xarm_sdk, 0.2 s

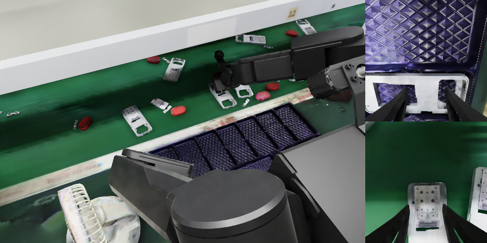R 596 -139 36, 54 1 -84, 1 -100 -1, 46. L 94 -5 18, 0 -12 -99, -100 0 0, 51. Camera -59 288 747, 59 -25 -77, -39 -92 0
right.set_servo_cartesian([596.4, -139.0, 36.4, -179.5, -32.9, 0.3])
right.set_gripper_position(395)
left.set_servo_cartesian([94.0, -4.8, 18.1, 179.8, -6.9, -90.2])
left.set_gripper_position(430)

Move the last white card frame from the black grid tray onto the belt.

right.set_servo_cartesian([597.3, -140.4, 37.5, -179.5, -32.9, 0.2])
right.set_gripper_position(120)
left.set_servo_cartesian([93.9, -4.7, 18.1, 179.7, -6.9, -90.2])
left.set_gripper_position(137)
